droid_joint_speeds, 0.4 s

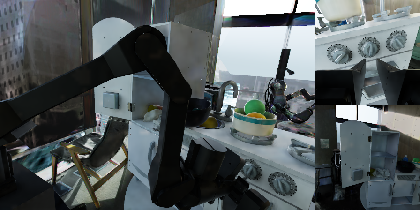R joints -51 151 58 80 -24 5, 384 -356 395, 88 -43 -20, -46 -87 -18, 20. Camera -73 -353 674, 85 47 -24, 50 -86 6

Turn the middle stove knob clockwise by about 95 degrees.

[0.00, 0.03, 0.06, 0.01, -0.01, 0.04, 0.77]
